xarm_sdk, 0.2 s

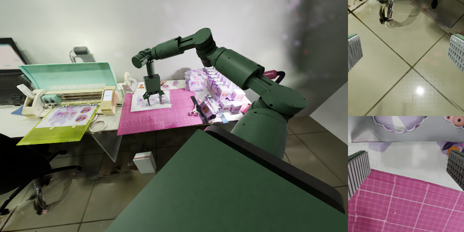R 651 -467 40, 8 -4 -100, -42 -91 0, 78. L 605 435 -214, 72 2 -69, 0 -100 -3, 85. Base. Head -49 46. Camera 92 -42 581, 47 -54 -70, -76 -65 -1
right.set_servo_cartesian([651.2, -467.2, 39.9, -180.0, -5.3, -24.9])
right.set_gripper_position(781)
left.set_servo_cartesian([604.8, 435.0, -213.8, -177.7, -46.0, -1.4])
left.set_gripper_position(850)
base.move(0.0, 0.0, 0.0)
head.move(-48.9, 45.7)

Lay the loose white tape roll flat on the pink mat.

right.set_servo_cartesian([651.4, -464.4, 50.0, -179.9, -9.6, -25.0])
right.set_gripper_position(850)
left.set_servo_cartesian([604.7, 435.1, -213.8, -177.7, -46.0, -1.4])
base.move(-0.1, 0.0, 0.0)
head.move(-48.8, 45.7)
